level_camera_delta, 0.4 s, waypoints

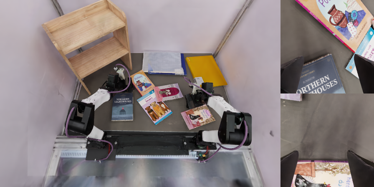R 355 914 414, -16 89 43, 94 1 33, 84. L -107 852 521, 43 63 64, 90 -33 -28, 88. Camera 938, -2 88 48, 100 2 0

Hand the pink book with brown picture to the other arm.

R499508494499502499501 L500500500
